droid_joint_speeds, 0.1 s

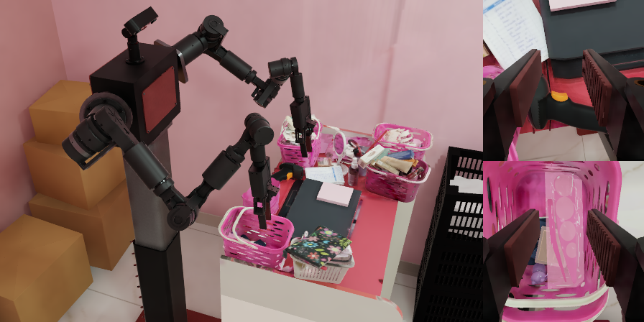R joints -46 75 93 -101 30 132 34, 492 -222 195, 13 -2 -99, 3 -100 3, 41. L joints 32 77 -65 -93 -42 116 -54, 511 248 179, 21 -4 -98, -16 -99 1, 35. Camera 869 -1471 1321, -29 77 -56, 94 35 0

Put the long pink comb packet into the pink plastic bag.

[-0.42, 0.20, -0.98, -0.41, -0.93, -0.57, 0.57, 0.24, 0.00, 0.00, 0.00, 0.00, 0.00, 0.00, 0.00, 0.57]
